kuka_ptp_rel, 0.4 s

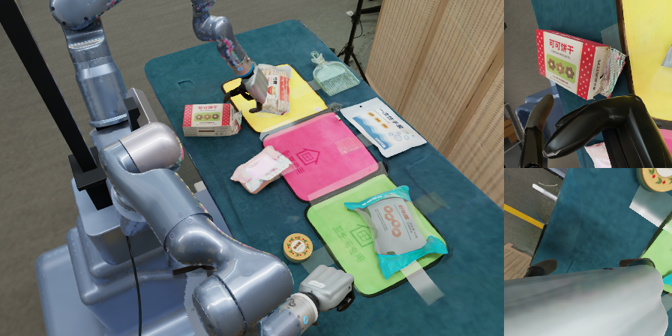R joints 11 -58 -6 -86 -101 68 -19, 260 -426 91, 3 1 -100, 88 48 3, 84, tips -13 76 135, -19 147 143, -28 81 97, -43 83 85, -58 80 72. L joints -100 -71 22 -96 -37 17 76, 360 221 93, -55 15 -82, 79 -20 -57, 87, tips 14 72 138, 21 148 144, 37 80 103, 46 81 82, 59 86 68. Camera -12 -623 934, 28 56 -78, 89 -45 0

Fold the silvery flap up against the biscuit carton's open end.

R: PTP_REL {A1 -0.01, A2 0.05, A3 0.04, A4 -0.09, A5 0.09, A6 -0.05, A7 -0.07}
R: GRIP(90.4)
R: SET_thumb({thumb_x -0.1, thumb_y -0.9, thumb_z 0.6})
L: PTP_REL {A1 2.10, A2 -1.45, A3 -1.39, A4 0.76, A5 1.61, A6 1.52, A7 -0.46}
L: GRIP(84.6)
